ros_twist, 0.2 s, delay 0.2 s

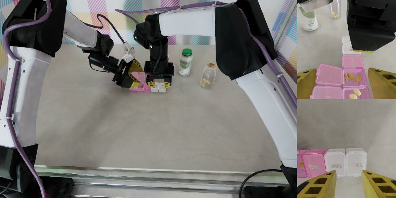R 390 -2 37, 12 -4 -99, -7 -100 3, 34. L 428 77 45, -9 -90 -42, -100 8 3, 72. Camera -150 5 479, 72 5 -69, 5 -100 -1

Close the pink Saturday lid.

right_twist: {linear: {x: 0.000, y: 0.000, z: 0.000}, angular: {x: 0.00, y: 0.00, z: 0.00}}
right_gripper: {position: 0.034}
left_twist: {linear: {x: -0.103, y: 0.008, z: 0.006}, angular: {x: 0.01, y: 0.02, z: 0.00}}
left_gripper: {position: 0.071}
